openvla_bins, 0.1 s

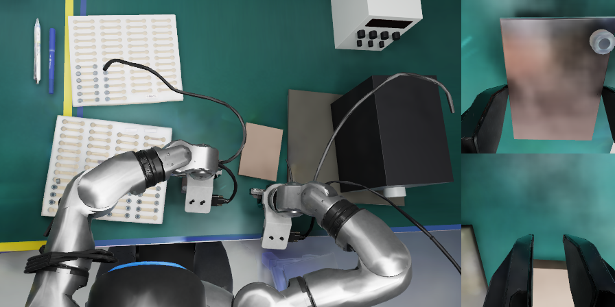R 76 106 808, -17 18 97, -98 -11 -15, 18. L -74 43 817, -16 19 97, -99 -9 -15, 59. Camera 846, 17 -17 -97

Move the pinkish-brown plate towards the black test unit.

128 128 128 128 128 128 61 127 128 131 130 127 131 154
